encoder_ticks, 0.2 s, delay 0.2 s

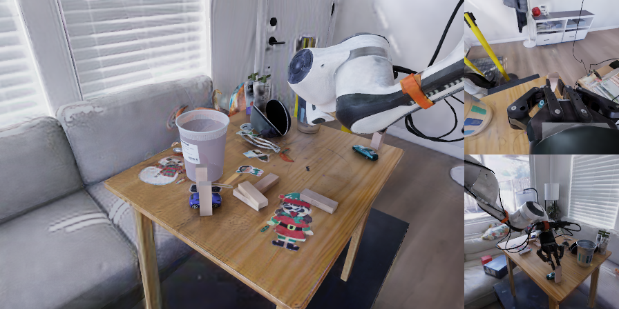R joints 12 3 -14 -121 -49 92 -48, 435 -219 77, -37 -74 -56, -89 45 0, 23. Camera 332 591 434, 48 -70 -52, -82 -57 1
2181,2085,1887,666,1493,3099,1506,23

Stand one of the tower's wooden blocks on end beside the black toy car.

2184,2105,1892,675,1495,3095,1514,0
